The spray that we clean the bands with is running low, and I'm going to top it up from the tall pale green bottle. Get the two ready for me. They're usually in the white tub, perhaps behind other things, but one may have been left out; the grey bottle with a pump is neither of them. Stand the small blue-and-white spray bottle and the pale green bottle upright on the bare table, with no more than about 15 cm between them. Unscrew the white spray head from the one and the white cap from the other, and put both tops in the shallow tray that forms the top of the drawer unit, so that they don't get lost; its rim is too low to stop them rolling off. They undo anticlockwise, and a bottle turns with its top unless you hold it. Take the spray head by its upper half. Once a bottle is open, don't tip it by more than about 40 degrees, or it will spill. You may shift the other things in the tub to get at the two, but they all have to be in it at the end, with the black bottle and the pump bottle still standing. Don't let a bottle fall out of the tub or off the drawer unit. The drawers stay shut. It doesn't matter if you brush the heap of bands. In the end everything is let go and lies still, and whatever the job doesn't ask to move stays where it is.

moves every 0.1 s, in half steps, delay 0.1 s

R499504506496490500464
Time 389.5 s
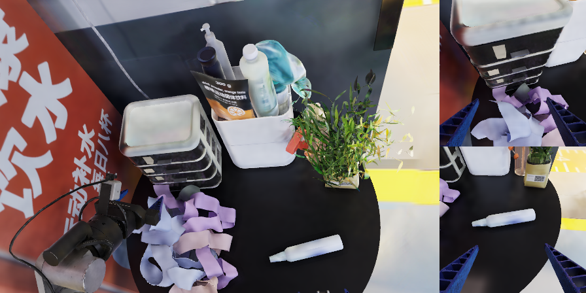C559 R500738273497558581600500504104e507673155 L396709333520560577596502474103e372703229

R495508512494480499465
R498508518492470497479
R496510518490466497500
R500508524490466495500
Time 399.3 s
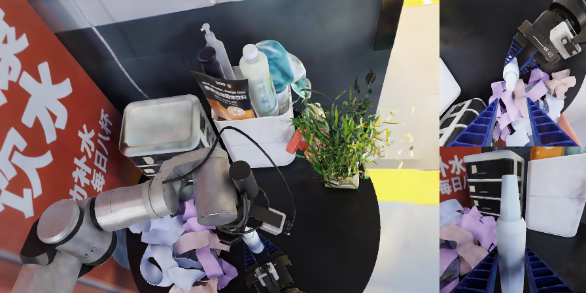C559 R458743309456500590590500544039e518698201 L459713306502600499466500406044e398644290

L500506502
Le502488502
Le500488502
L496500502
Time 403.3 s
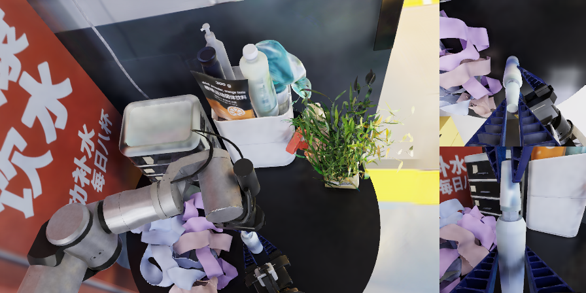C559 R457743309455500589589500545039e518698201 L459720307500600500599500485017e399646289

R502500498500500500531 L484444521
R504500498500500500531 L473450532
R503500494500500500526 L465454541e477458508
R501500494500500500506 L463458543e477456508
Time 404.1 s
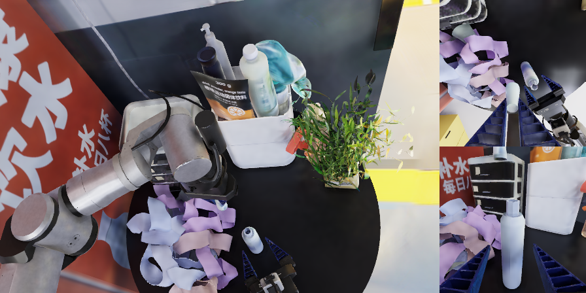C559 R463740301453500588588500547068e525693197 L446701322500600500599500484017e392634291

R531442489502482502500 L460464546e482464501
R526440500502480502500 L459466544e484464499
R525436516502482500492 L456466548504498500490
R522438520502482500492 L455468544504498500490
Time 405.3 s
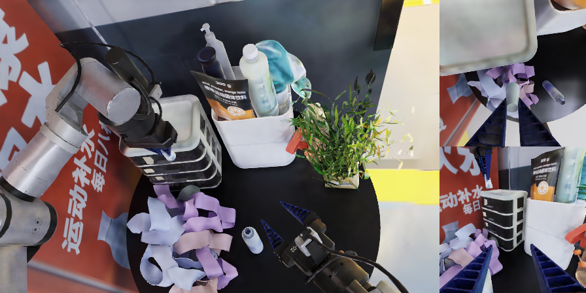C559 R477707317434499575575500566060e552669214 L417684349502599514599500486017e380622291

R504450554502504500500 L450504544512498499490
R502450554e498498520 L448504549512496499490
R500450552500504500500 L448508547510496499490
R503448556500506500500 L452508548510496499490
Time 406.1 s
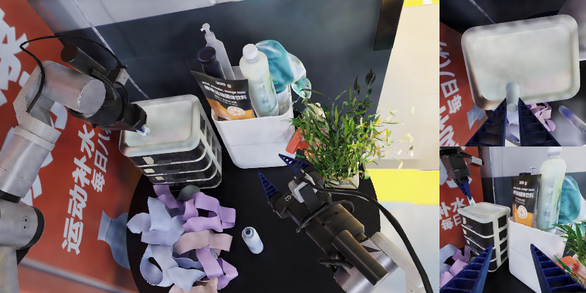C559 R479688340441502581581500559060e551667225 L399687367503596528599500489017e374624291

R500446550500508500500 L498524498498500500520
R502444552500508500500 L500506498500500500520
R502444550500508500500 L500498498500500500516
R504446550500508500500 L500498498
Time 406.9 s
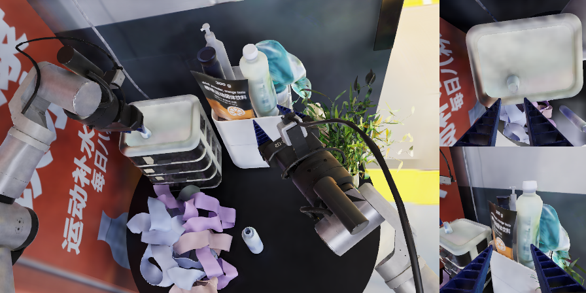C559 R481668360451505587587499549060e547666239 L398683365503596528599500490036e371622290

R507444538498506500500 L501468492
R506450530500504500500 L502490498
R506462524498504500500
R503480514
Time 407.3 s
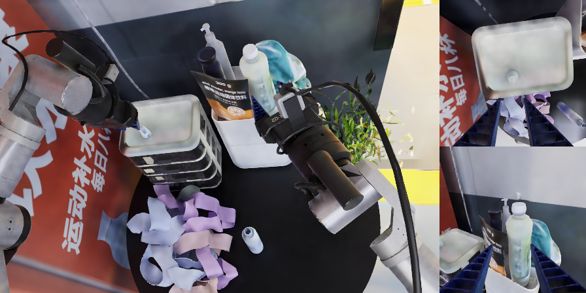C559 R483658367455507589589500545060e546662245 L398679364503596528599500489036e370620289

R501482510
R503486512498502498500
R503482512
R503484508
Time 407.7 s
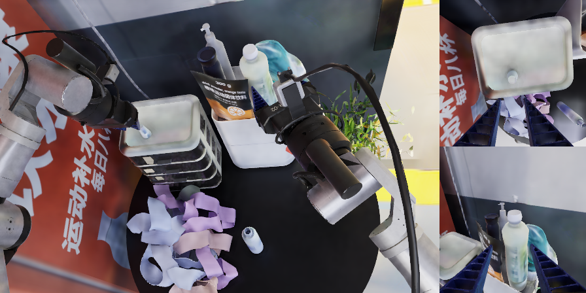C559 R483654369456507589590500545060e545659248 L399679364503596528599500489036e370620289

R502490506
R500492506
R500492506
R502490506498502498500
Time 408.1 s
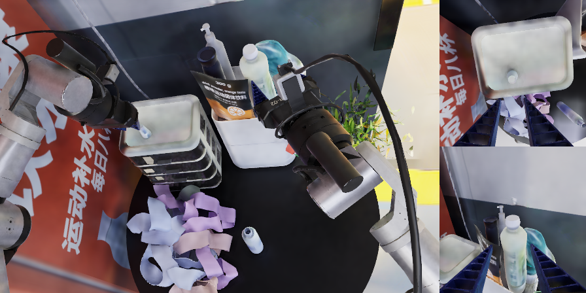C559 R484652370456507589590500544060e545657249 L399679364503596528599500489036e370620289

R500490506
R498492502
hold
hold
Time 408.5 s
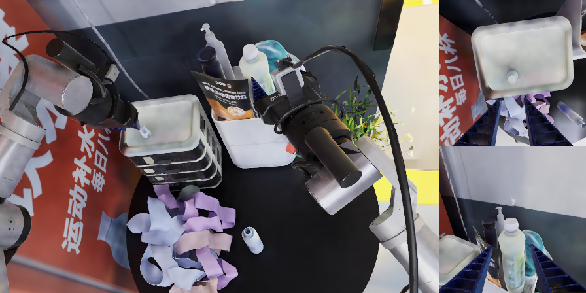C559 R484651371457509590590499544060e544656251 L399679364503596528599500489036e370620289

hold
R490504519
R481508540
R474506550
R474506552500502500500
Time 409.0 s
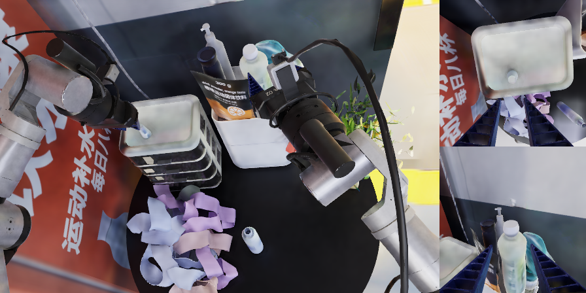C559 R481652377457509590590500544060e540656255 L399679364503596528599500489036e370620289

R476504548
R479504542
R487502531
R490502523
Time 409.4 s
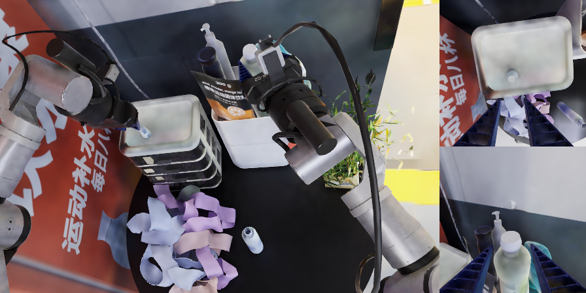C559 R477653386457509590590500543060e534655262 L399679364503596528599500489036e370620289

R495500512500500500460
R498500502500500500460
R498500500502500500460
R498500500500500500470
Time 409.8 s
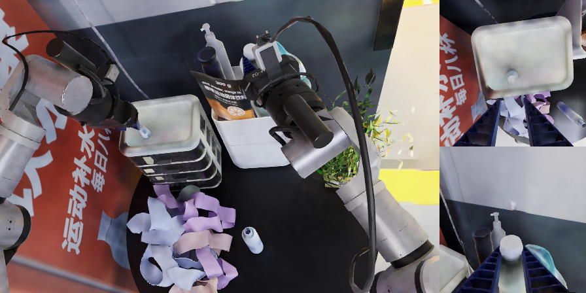C559 R476653387457508590590500543031e532654263 L399679364503596528599500489036e370620289

R500500500500500500470
R500500500500500500470
R500478500
R500456500
R502416496
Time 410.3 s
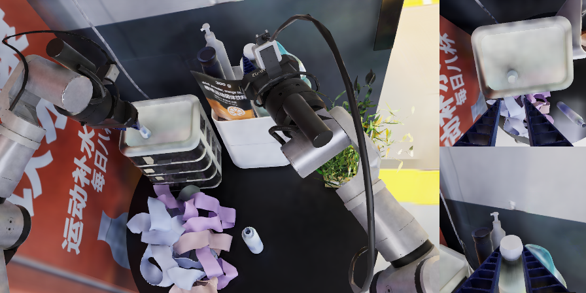C559 R477652387458510590591500542031e533651264 L399679364503596528599500489036e370620289

R500386494
R511372483
R520374470
R531402461e527468484
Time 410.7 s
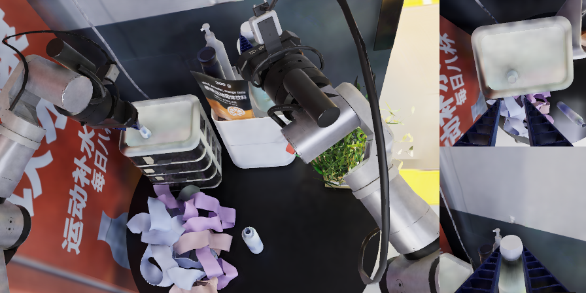C559 R480631384458511590591501542031e536643264 L399679364503596528599500489036e370620289

R531424457e530482477
R518460474
R503478492
R496490496
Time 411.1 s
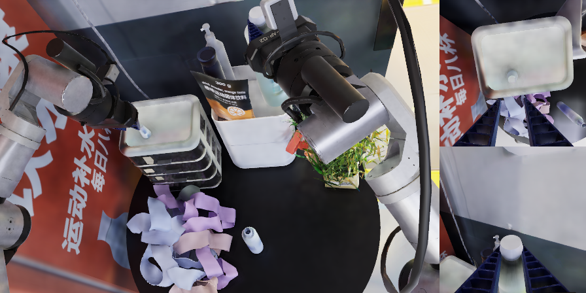C559 R484622379458509590591500542031e540639261 L399679364503596528599500489036e370620289

R498490498
R498490498
R498490498
R500490500
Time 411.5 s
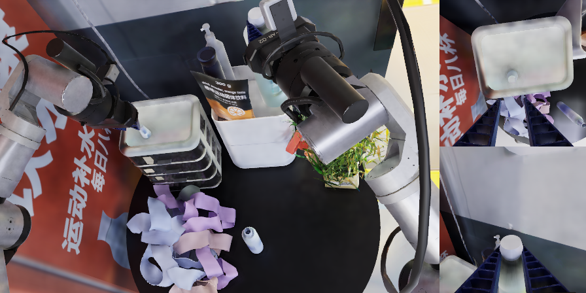C559 R484622379458509590590500543031e540639261 L399679364503596528599500489036e370620289

R500494500
R500496500
hold
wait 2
R506504473500496500490 L500500500500500500520
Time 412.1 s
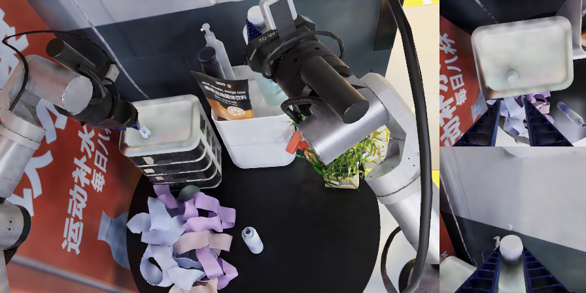C559 R484622379457509590590500543031e542639259 L399679364503596528599500489036e370620289

R512510447500494500490 L500500500500500500520
R511526439500494500490 L500500500500500500511
R503534438498492500490
R499540438498492498490
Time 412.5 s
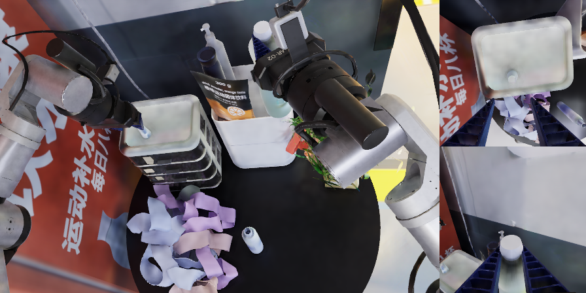C559 R486625367453509588588500547031e548640251 L399679364503596528599500489056e370620289

R499540438500492498490
R495544438498492500490
R495546440498494500490
R493546442500494500490e520520450
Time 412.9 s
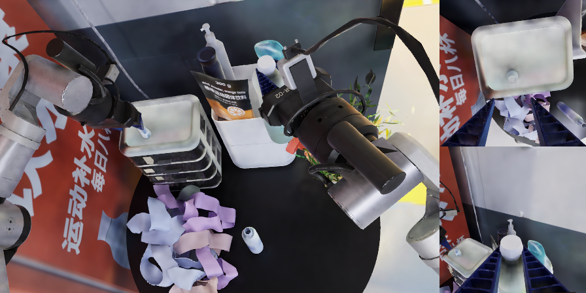C559 R485633354449509585586500551031e554643240 L399679364503596528599500489056e370620289

R493546442498494500490
R493546442498494500490
R493546444500494500490
R493552444 L502500498
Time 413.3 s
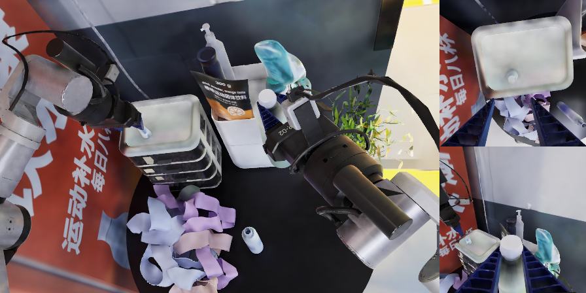C559 R484641342445508583583500555031e558645229 L399679364503596528599500489056e370620289

R493552444498496500490
R489550445498494500490 L504500498
R490550447498494498490 L504500496
R489550445 L505500494498502500500
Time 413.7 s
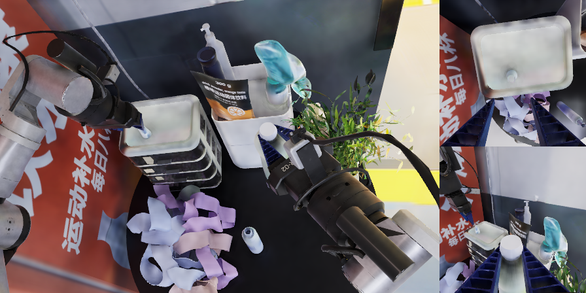C559 R482651331442509581581500558031e560649219 L399679363503596528599500489056e370620289

R490550447500496500490e498530448 L507500491
R488552447 L511500489498502500500
R490554447498496502490 L513500485498504500500
R488552447e496510450 L513498485
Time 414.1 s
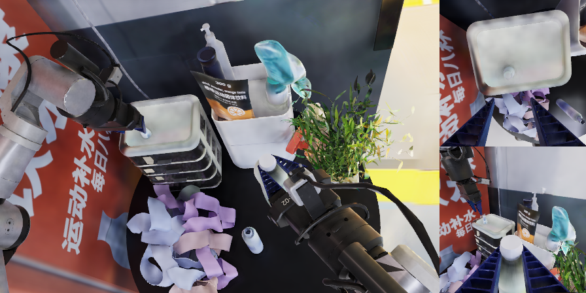C559 R479660320440508579580499561030e559653209 L401679361503596526599500488056e370620289

R490554449498496500490 L513500487498504500500
R486554447 L516502481496506500500
R486558447496496500490e488516453 L522502474496506500500
R486556447 L526502472496508500500
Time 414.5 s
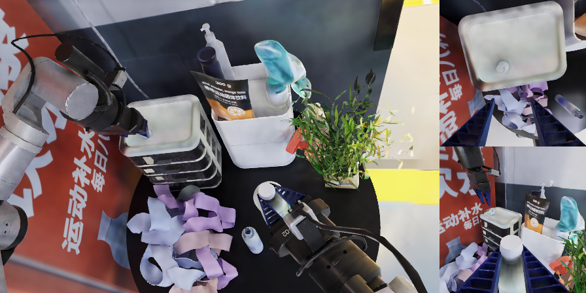C559 R477671310437508578578498563030e558655199 L404679357504597524599500485056e369619289

R486556449 L526504472496510502500
R484556449496498502490 L522502474496510502500
R484556449496496502490e494496470 L520502474496508500500
R484558449 L529502467496512500500
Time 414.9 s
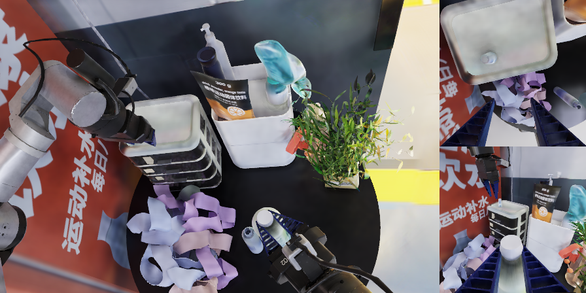C559 R474680300436508576577499564030e555657191 L408680352504598520598500478056e369619289

R486562451496498500490 L537504457494516500500
R484560451 L538506455494516502500
R484560451498498502490 L535506457494516502500
R484558455 L538506455494518502500
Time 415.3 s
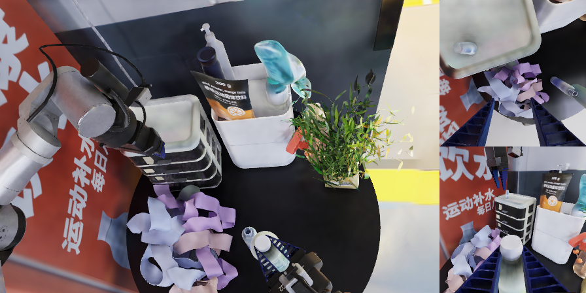C559 R471692291435508575576499566030e554657187 L415681343505599515595500468056e369619289

R486560457496498500490 L540506454494518502500
R487552463 L544506450494520502500e510486499
R490544471 L542506450496520502500e512486499
R492532481 L540508452496520502500
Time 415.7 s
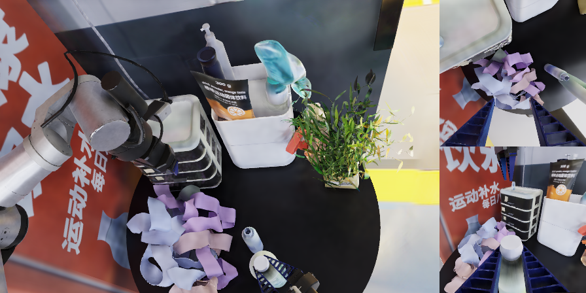C559 R469702284434508575575499566030e552659185 L423683333505599511589500455056e371618289

R495526488 L546510448494520502500
R496514494500498502540 L548508446496520502500
R496508496500498502540 L547508444496520502500
R498510494496500500540e493506491 L547508444496518502500
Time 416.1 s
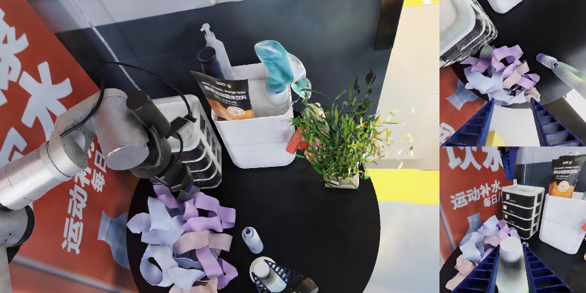C559 R468703283433507574574499567057e551661185 L433685322505600506582500443056e375618289

R500516494496500500540e491506489 L548508446496518502500
R502528498498510500526 L548508446498518504500
R502542502498518500511 L548508446498516504500e536488499
R502560500498522502500 L546508446498516502500e536488497
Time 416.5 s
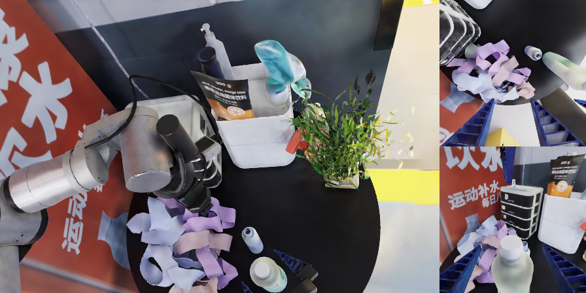C559 R468707284438506578578499562096e546666181 L443687310503600503575500434056e382618290

R502572498498524502500 L544510450498514502500
R502578496498522504500 L546512446498514502500
R500576496498518504500 L548510446498512502500
R498578494500514502500 L548510448498510502500
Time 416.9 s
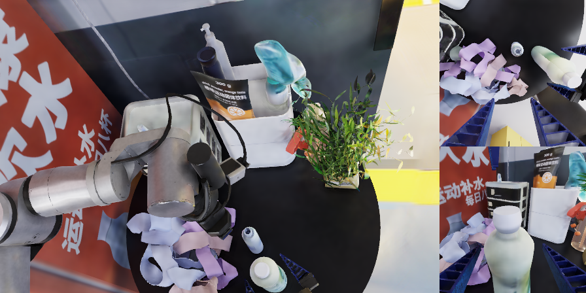C559 R469720285451503587587499549096e533677175 L452689300501600501568500427056e390617289

R498576494502514504500 L546510450498510502500
R495566492500510502500 L546510450500508500500
R493552493498506500500 L544510454500506500500
R496532494 L528506472
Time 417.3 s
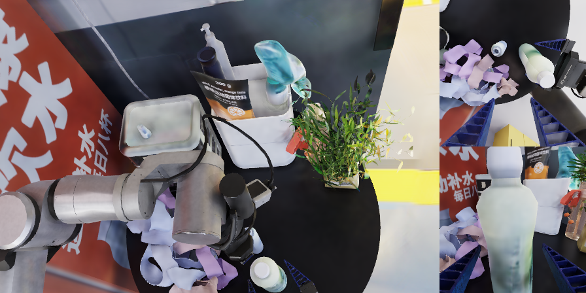C559 R469730285458499591591499542096e525684176 L461691289500600500564500423056e399618288

R495518492498500500460 L522506478
R494510495498498500460 L524506476500502500500
R492510495496498502460 L524506476
R493508493496500500460 L517504485
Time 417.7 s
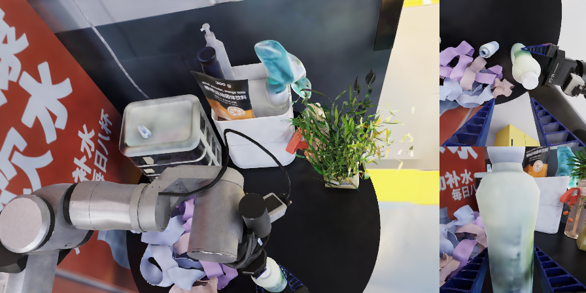C559 R469732285458498591591499542063e524685176 L466693284500600500563500422056e404618287

R495510492496500500460 L515506487
R495510492496500502460 L513506489
R496508494496500500460e500500500 L507504493e506512500
R496508494 L506504496
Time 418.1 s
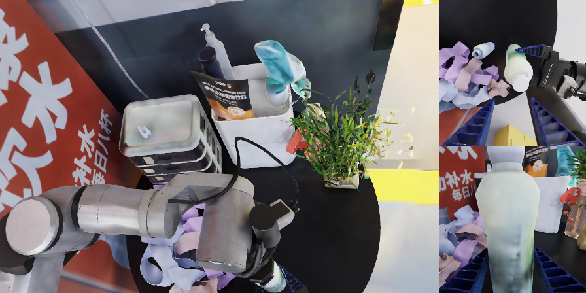C559 R469732285459499591591499541063e524685176 L468694283500600501563501422056e406619286

R498508494e500500500 L505502494e504512502
R498508494 L506502496
R498508496e500500500 L504502496e504510502
R498508496 L505504494
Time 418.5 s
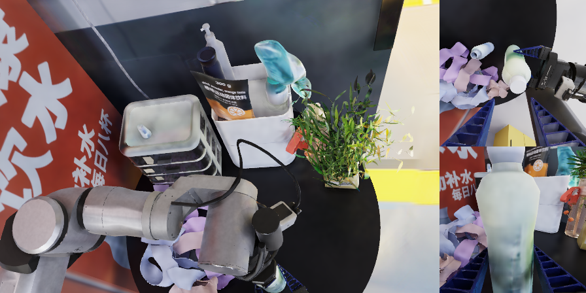C559 R469732285458499591591499542063e524685176 L469694282500600500563500422056e407621287

R500508496e500500500 L504502496e504508500
R500508496 L506502496
R500506496e500500500 L504502496e504508500
R500506496 L505502494
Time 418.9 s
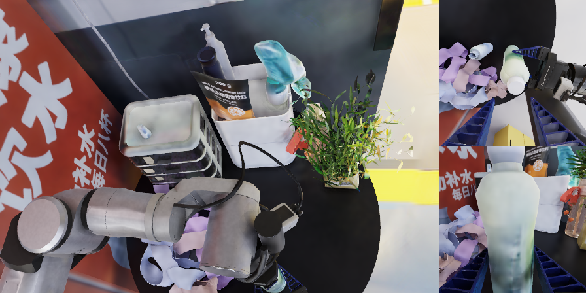C559 R469732285458499591591499542063e524685176 L469695281500600500563500422056e408623287

R500508496 L505502494
R500508496 L504502496
R500506496
R500506496
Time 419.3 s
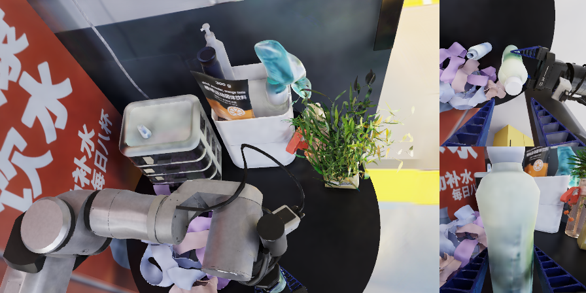C559 R469732285458499591591499542063e524685176 L470695280500600500563500422056e408624287

R500508496
R500508496
R500506496
R500506496
R500508496
R500508496 L502522500
R500506496 L504540500
R500506496 L498534498
R500508496 L498526500
R500508496 L500526500
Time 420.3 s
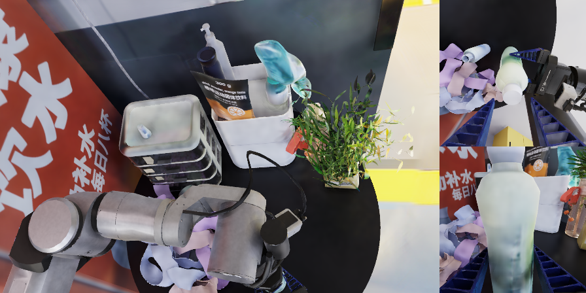C559 R469732285458499591591499542063e524685176 L471701280501600500563500422056e409627287

R500506496 L498526498
R500506496 L498520500e502498500
R500508496 L498512500e502492498
R498506496 L496504504500500502460
